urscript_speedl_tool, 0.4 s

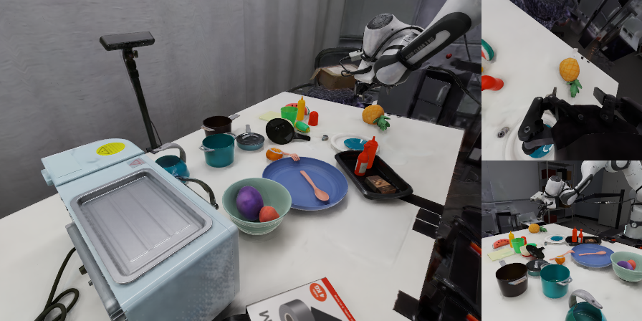R 538 339 1005, 38 81 45, 93 -31 -21, 87. Camera 492, -1 54 84, 100 2 0

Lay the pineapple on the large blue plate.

speedl(in_tool([0.033, 0.009, 0.060, 0.01, 0.03, -0.13]), a=5)
rq_move(4)
